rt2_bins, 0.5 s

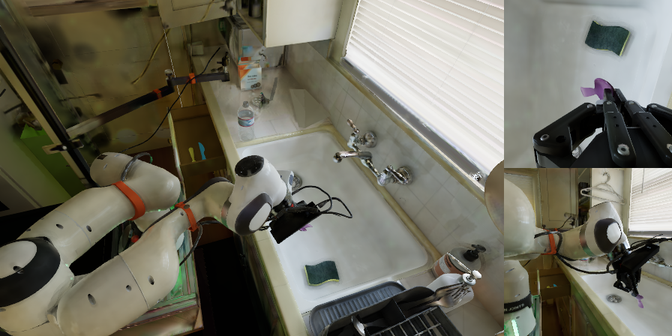R 428 -150 270, 44 -5 -90, -89 -16 -42, 4. Camera 179 -520 1008, 18 65 -74, 96 -27 0

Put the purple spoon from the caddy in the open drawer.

0 129 238 134 161 145 133 255
